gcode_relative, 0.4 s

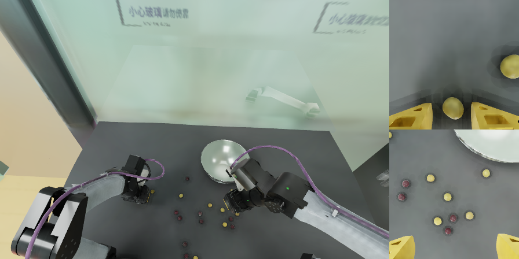R 202 -103 182, 36 23 -91, 51 -86 -1, 56. L 251 262 13, 19 -3 -98, -15 -99 0, 25. Camera -74 36 826, 65 2 -76, 5 -100 2

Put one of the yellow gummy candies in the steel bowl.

T1 G91 G1 X-23.5 Y74.2 Z-76.9 A-0.7 B1.6 C7.8 S41.7
T2 G91 G1 X-1.2 Y0.2 Z-0.1 A0.2 B0.3 C0.1 S19.9
